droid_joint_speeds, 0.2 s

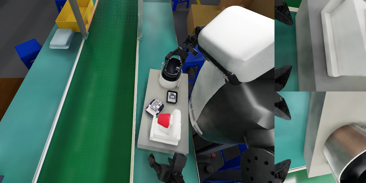R joints 49 -24 -54 -76 27 -73 49, 94 -475 94, 55 39 -74, 83 -12 55, 92. L joints -23 81 -81 -128 1 8 -14, 190 136 67, 11 -64 -76, -95 14 -26, 92. Camera 311 245 922, 2 -52 -85, -100 -3 0

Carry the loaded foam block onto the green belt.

[-0.05, 0.04, 0.10, 0.00, 0.23, 0.01, -0.24, 0.00, 0.00, 0.00, 0.00, 0.00, 0.00, 0.00, 0.00, 0.00]
